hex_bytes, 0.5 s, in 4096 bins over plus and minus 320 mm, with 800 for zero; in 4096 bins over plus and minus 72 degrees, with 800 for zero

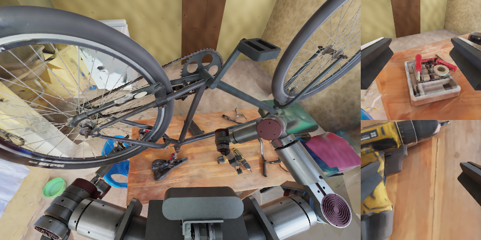R 392 931 381, 50 86 11, 20 1 -98, 83. L -335 865 548, 40 15 91, 92 0 -40, 66. Camera 1019, 0 77 64, 100 -1 0

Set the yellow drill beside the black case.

7C37EE8077FF7F580800080080080080080080032D
